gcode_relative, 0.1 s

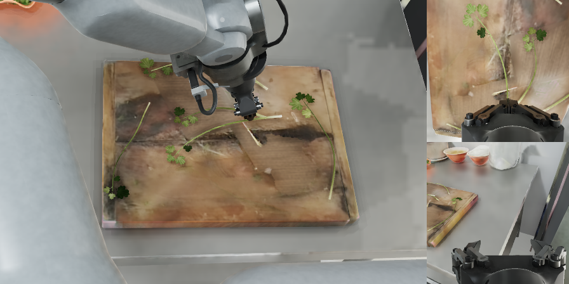R 297 -455 178, 74 30 -60, 38 -92 1, 89. L 470 -28 77, 5 -34 -94, 98 17 -1, 3. Camera 0 198 874, 46 -18 -87, -8 -98 16

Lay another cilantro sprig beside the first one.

T2 G91 G1 X4.6 Y1.6 Z-7.8 A-0.4 B-0.2 C-7.1 S0.5
